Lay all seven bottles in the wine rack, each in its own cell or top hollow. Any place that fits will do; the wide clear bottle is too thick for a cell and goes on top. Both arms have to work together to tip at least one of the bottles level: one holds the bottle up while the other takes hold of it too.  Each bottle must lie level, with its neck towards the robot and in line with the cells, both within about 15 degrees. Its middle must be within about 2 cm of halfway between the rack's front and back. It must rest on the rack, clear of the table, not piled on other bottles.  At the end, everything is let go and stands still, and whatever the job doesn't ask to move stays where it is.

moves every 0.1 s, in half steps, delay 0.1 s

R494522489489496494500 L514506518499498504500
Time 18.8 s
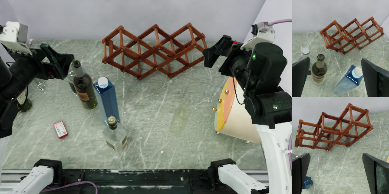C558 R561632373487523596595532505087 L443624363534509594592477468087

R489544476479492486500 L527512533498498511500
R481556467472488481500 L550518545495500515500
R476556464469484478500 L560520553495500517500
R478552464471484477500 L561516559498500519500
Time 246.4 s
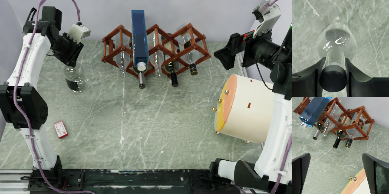C558 R565624372454532583587501548086 L432688406523589540576509436030

L488348523566508544490
L488356521562504533490
L497346527565504530490
L503344534569504531490
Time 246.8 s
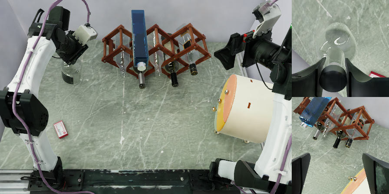C558 R565624372454532583587501548086 L433682406512586549567529432030

L515336536575506536490
L511346533569502527490
L498354531560498516490
L499338535567496517490
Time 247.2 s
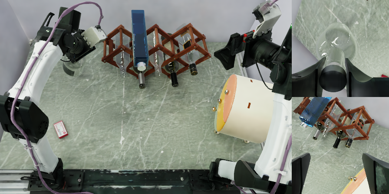C558 R565624372454532583587501548086 L439677407507581559556545431030

L486350531560492516490
L479356527558490515490
L505332525566496515490
L501338524564494512490
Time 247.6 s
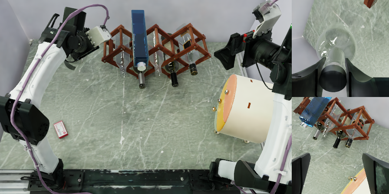C558 R565624372454532583587501548086 L442674409505577564551553433030

L495340524561494508490
L484348522558490503490
L469356520553488500490
L469360516551486500490
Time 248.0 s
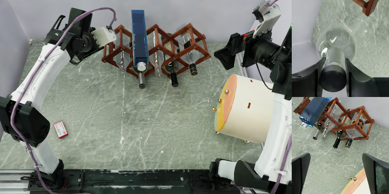C558 R565624372454532583587501548086 L446672410505573568546558433030

L492334520563492508490
L496338521561492508490
L496354521556492505490
L529352525558500507490
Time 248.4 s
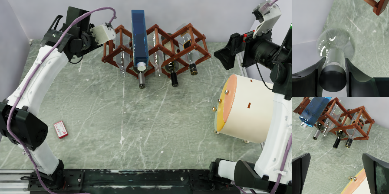C558 R565624372454532583587501548086 L445665410502568574545565439030

L556344526564504512490
L549354523559502511490
L572332522569506509490
L541348522559500500490
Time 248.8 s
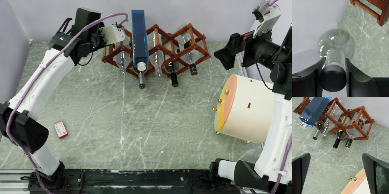C558 R565624372454532583587501548086 L454657410503557582534576445030

L551328522566500503490
L529344521559496498490
L555334520566500501490
L543358520556498497490
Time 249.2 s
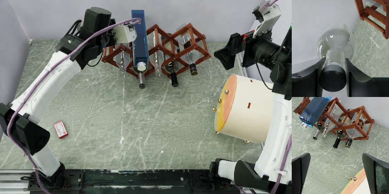C558 R565624372454532583587501548086 L463648411507546589527585454030

L569350519561502500490
L578356521561504498490
L586360524561506498490
L590366521560508496490
